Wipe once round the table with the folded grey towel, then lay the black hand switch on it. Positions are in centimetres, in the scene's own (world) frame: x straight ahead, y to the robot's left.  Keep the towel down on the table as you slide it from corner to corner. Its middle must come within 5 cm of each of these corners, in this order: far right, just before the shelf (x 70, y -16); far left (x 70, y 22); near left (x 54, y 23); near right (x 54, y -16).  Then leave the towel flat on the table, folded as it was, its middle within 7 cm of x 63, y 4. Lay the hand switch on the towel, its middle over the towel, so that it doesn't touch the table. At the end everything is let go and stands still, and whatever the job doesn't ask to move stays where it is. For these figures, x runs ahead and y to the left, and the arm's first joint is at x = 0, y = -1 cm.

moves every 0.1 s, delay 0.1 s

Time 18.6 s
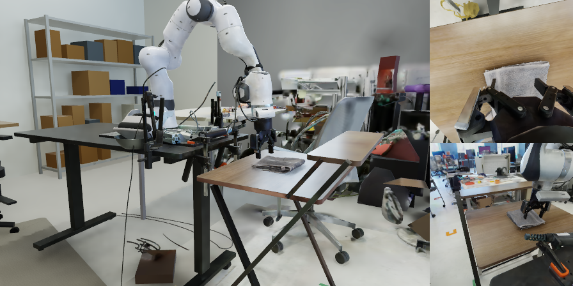C510 R551574571509600503568492573089e491420615

R470462527506528503500
R469463528507529503500
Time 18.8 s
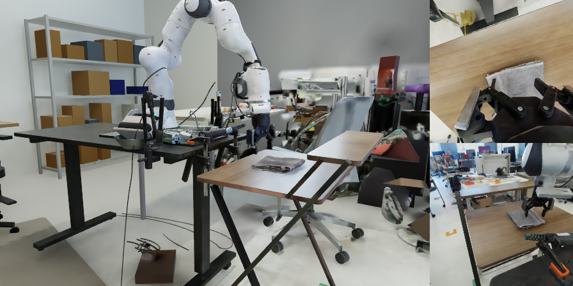C510 R548570573509600504577491564089e489416617

R468462529507530503500
R468462529507530502500
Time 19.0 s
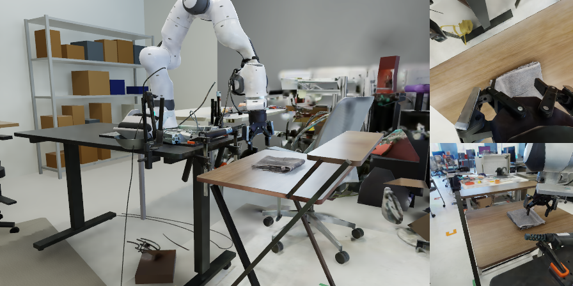C510 R545567576508600504585491552089e486412620

R469461529507530502500
R469462530507530502500
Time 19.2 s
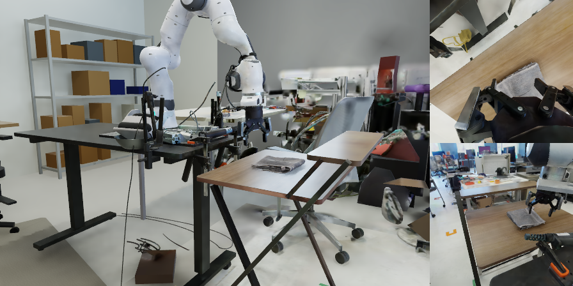C510 R541563578508600505591490540089e483409622

R470462530507530502500
R470462530507530501500
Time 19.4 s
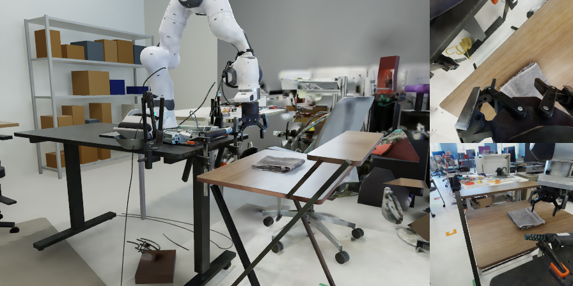C510 R538559581508599506596490527089e480405625

R470463531508531501500
R470464532508531501500
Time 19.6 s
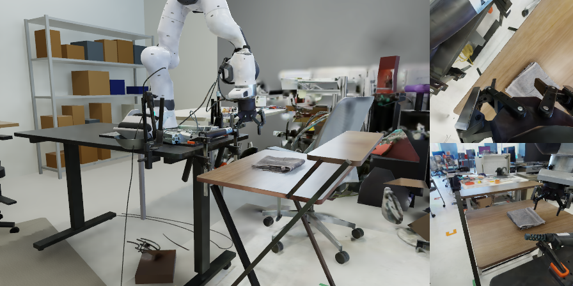C510 R535556583508599506598491516089e477402627

R469465533508530501500
R469467534508530500500
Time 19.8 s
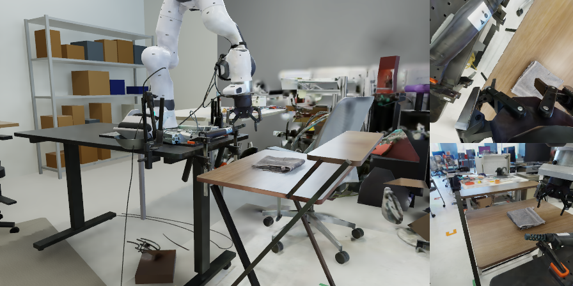C510 R531552586509599507600491498089e472398630

R467470535508530500500
R466474536508530501500
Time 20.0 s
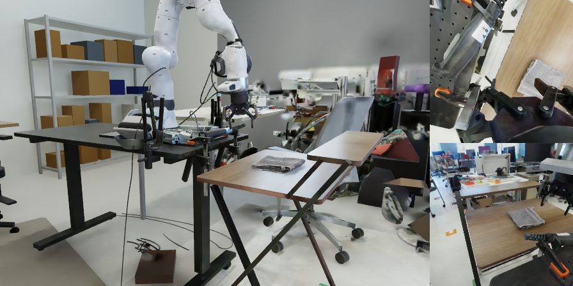C510 R527548589510599508598491483089e467395632

R465477536508529501500
R465481536507529501500
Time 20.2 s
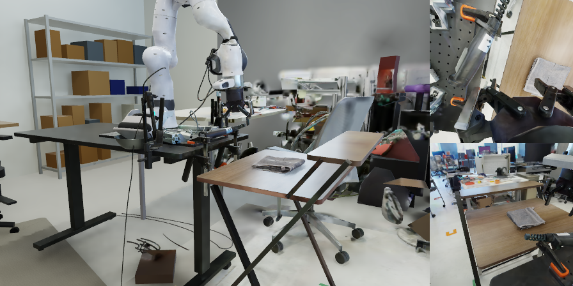C510 R523546593511599509595493469089e461392634

R465483535507529500500
R466487534506529500500
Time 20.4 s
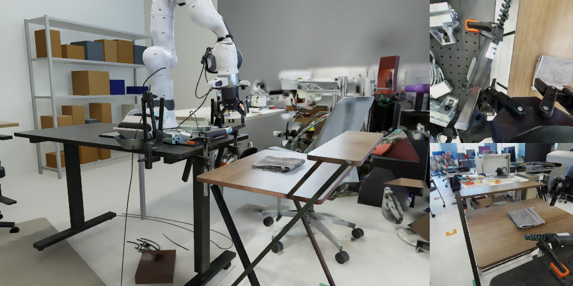C510 R518544597511599511590495456089e456391635

R467490532506529499500
R476492526504521499500
